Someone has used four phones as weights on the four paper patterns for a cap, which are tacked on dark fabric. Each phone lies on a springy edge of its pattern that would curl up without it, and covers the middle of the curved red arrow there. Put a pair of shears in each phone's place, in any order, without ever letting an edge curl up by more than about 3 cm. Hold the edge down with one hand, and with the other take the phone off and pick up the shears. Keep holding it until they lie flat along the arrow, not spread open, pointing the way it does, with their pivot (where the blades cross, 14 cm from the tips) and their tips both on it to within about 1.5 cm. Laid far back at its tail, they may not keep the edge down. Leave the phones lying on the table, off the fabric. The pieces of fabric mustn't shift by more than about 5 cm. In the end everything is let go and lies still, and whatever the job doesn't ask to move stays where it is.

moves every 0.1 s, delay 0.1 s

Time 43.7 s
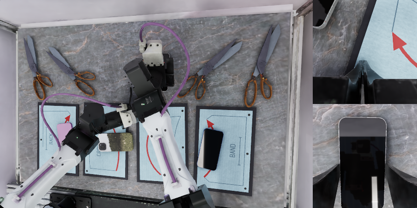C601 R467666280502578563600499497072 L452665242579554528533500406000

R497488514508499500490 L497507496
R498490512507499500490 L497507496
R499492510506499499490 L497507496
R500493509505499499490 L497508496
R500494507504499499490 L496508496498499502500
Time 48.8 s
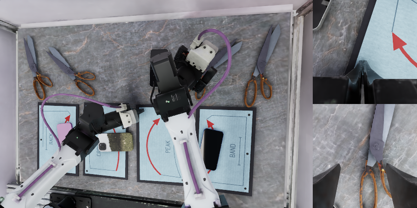C601 R503654280549567556577497436073 L452665242580553528533500406000

R519499499502512500489 L496508496497499503500
R515501499502510500492 L496508496497499503500
R514499500503509500500 L496508496497499503500
R514496501504509500500 L496508496497499503500
R514496502504509499500 L496508496497499503500
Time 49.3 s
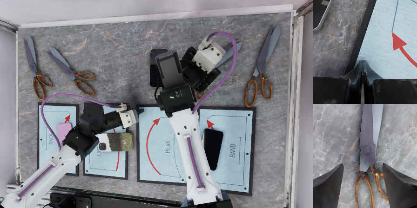C601 R506657279553567551572497430063 L452665242580553528533500406000

R514499501503509499500 L496508496497499503500
R513498501503507499500 L496508496497499503500
R511495502503506500500 L496508496497499503500
R510490503504505500500 L497508496497499503500
R509489503504505500500 L496508496497499503500
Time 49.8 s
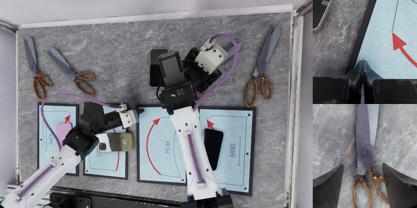C601 R508660279555567549569496428063 L452665242580553528533500406000

R509489502504505500500 L496508496497499503500
R508489502504505500500 L496508496497499503500
R508489502503504499500 L497508496497499503500
R505490502503503499500 L497508496497499503500
R502491502 L496508496497499503500
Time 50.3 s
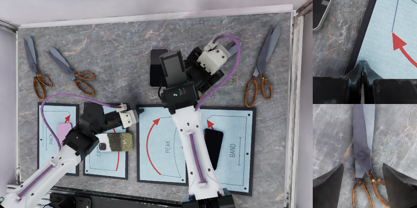C601 R510659279557566548566497425063 L452665242580553528533500406000

R500493501 L496508496497499503500
R499495500 L496508496497499503500
R498496500 L497508496497499503500
R498496501 L497508496497499503500
R498496501 L497508496497499503500
R498496501 L496508496497499503500
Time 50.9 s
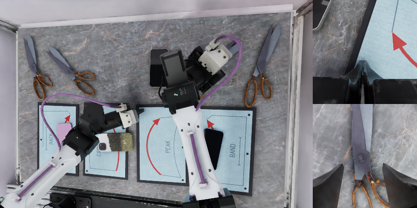C601 R511658279559565548565498424063 L452665242580553528533500406000

R498497500 L496507496497499503500
R499497500 L496508496497499503500
R499497500 L496508496497499503500
R499498500 L496508496497499503500
R499497500 L496508496497499503500
R499498500 L497508496497499503500
R499498500 L496508496497499503500
R499498500 L496507496497499503500
R499498500 L497508496497499503500
R499498500 L496508496497499503500
L496508496497499503500
L496508496497499503500
L497508496497499503500
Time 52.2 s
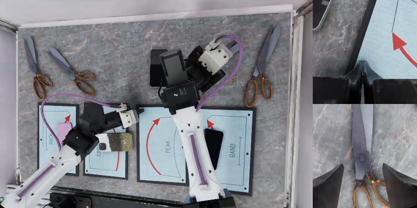C601 R511657280558565549565498424063 L452665242580553528533500406000

L496508496497499503500
L496508496497499503500
R501510501 L497508496497499503500
R501516503 L496508496497499503500
R501517503 L496508496497499503500
R501523501 L496507496497499503500
R501527499 L496508496497499503500
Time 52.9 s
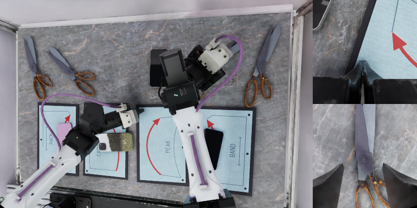C601 R510657281558564550565501424063 L452665242580553528533500406000

R501529498496500500500 L497508496497499503500
R502528498496500500500 L496508496497499503500
R501528498497500500500 L496507496497499503500
R501529498496500500500 L496508496497499503500
R502532497496500499500 L496508496497499503500
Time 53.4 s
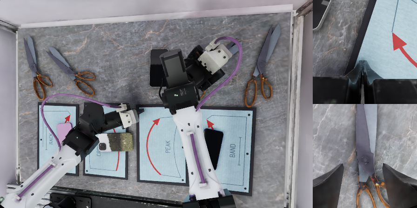C601 R510659281558564551565501424063 L452665242580553528533500406000

R502531497496500499500 L497508496497499503500
R502533497496500499500 L496508496497499503500
R502533496495500499500 L496507496497499503500
R502531496495500499500 L496507496497499503500
R502530496495500499500 L496508496497499503500
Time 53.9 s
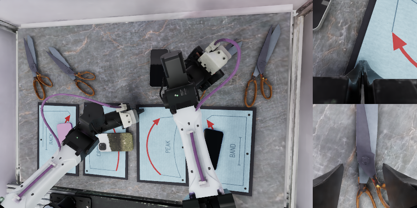C601 R510660281558563551565502424063 L452665242580553528533500406000

R502530496495500499500 L496508496497499503500
R502530495494500499500 L497508496497499503500
R502530495494500499500 L496508496497499503500
R503530494494500499500 L496508496497499503500
R502528495494500499500 L496507496497499503500
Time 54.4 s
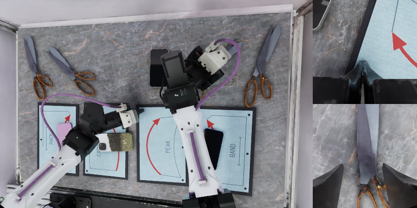C601 R510661282558563552565503424063 L452665242580553528533500406000

R502522495495500499500 L496508496497499503500
R501511498 L496508496497499503500
R501503499 L496508496497499503500
R501503499 L497508496497499503500
R501503499 L497508496497499503500
R501503499 L496508496497499503500
R501503499 L496507496497499503500
R501503499 L496508496497499503500
R501503499 L497508496497499503500
R501502499 L496508496497499503500
R500502499 L496507496497499503500
R501502499 L496508496497499503500
R500502499 L496508496497499503500
